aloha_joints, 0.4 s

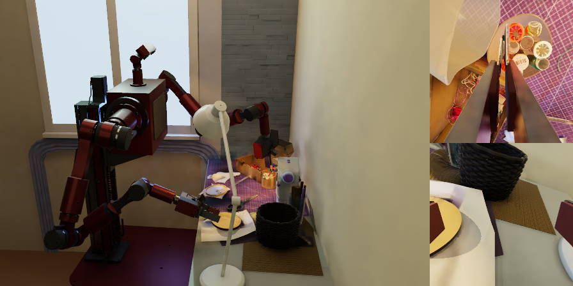R joints 80 -63 -75 -136 22 59 -7, 392 -433 104, 94 -2 -35, 10 -95 30, 92. L joints -143 -125 121 -54 3 113 -14, 590 63 103, 13 10 -99, -49 -86 -15, 5. Camera 526 -1711 852, -10 93 -34, 99 11 0
[-2.494, -2.178, 2.117, -0.941, 0.052, 1.964, -0.245, 0.05, 1.396, -1.100, -1.306, -2.378, 0.388, 1.024, -0.117, 1.00]

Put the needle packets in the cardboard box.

[-2.530, -2.193, 2.105, -1.064, 0.043, 2.116, -0.247, 0.00, 1.396, -1.100, -1.306, -2.378, 0.388, 1.024, -0.117, 1.00]
